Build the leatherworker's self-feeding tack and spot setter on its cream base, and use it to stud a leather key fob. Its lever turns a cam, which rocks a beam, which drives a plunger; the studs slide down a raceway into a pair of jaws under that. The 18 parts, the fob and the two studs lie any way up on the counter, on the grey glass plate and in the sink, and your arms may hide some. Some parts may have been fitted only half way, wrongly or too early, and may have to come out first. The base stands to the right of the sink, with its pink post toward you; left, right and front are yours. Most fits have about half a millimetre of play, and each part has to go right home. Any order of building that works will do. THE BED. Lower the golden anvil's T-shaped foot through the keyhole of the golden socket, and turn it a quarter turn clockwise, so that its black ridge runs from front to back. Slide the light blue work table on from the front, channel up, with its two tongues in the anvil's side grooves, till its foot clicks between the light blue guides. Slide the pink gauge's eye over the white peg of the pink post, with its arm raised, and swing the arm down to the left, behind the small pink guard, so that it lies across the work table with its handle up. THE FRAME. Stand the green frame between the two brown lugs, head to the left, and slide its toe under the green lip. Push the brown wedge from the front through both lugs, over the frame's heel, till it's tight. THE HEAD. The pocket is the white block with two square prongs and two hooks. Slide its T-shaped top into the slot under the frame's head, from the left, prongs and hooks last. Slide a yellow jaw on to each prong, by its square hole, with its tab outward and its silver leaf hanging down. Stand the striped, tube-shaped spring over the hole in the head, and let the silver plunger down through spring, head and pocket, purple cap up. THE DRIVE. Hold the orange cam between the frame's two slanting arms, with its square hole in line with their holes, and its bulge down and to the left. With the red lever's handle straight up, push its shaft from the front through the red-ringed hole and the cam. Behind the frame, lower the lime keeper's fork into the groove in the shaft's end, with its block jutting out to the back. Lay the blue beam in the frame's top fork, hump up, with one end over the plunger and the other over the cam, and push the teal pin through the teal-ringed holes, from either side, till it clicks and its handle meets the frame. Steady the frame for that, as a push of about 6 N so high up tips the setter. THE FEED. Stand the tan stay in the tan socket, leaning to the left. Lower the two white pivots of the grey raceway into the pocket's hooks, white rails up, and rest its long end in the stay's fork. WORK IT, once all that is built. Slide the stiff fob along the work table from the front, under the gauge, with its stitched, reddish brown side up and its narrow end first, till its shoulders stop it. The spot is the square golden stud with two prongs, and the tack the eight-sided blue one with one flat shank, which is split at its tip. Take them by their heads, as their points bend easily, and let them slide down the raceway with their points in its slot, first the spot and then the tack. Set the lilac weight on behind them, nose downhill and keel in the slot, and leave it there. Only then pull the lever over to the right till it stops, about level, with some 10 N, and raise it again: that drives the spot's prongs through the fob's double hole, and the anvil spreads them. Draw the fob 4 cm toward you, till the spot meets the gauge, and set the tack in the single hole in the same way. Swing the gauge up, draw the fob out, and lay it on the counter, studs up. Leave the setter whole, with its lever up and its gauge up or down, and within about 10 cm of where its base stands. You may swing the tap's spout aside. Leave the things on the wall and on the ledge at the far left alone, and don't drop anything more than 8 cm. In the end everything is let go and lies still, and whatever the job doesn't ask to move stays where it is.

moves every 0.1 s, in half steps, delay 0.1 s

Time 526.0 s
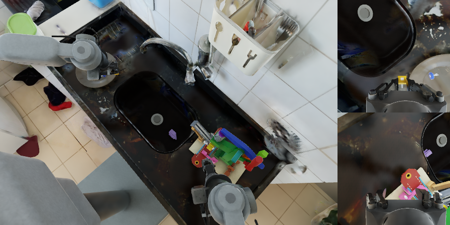C570 R537707265501595530483470594069e537599156 L442705373508595529400509499019e348622347

R510494485508524512500 L557462461487488495490
R509492486507522510500 L558462463488488492490
R509492483507522510500 L557464461488488492490
R505494490505514506500 L535478479493494495490
